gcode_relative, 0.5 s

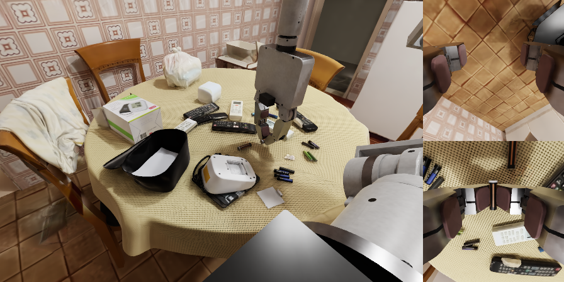R 346 -500 36, 0 -1 -100, 97 -22 0, 17. L 440 433 -68, -8 -3 -100, -67 -74 7, 102. Base. Head -38 39. Camera 44 -36 451, 62 -48 -63, -61 -79 0

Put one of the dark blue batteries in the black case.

T1 G91 G1 X51.5 Y53.9 Z35.4 A-1.6 B0.6 C-15.7 S16.1
M100 (base) 0.0 0.0 -0.1
